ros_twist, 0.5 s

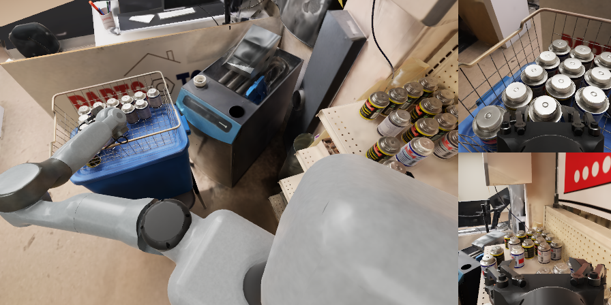R 295 -568 282, 84 48 -27, 49 -87 -1, 89. L 201 844 -164, 0 70 -71, 99 -11 -11, 57. Camera -26 53 700, 42 24 -87, 50 -87 0

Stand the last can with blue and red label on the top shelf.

right_twist: {linear: {x: 0.000, y: 0.000, z: 0.000}, angular: {x: 0.00, y: 0.00, z: 0.00}}
right_gripper: {position: 0.089}
left_twist: {linear: {x: 0.000, y: 0.025, z: -0.035}, angular: {x: 0.00, y: 0.00, z: 0.00}}
left_gripper: {position: 0.058}
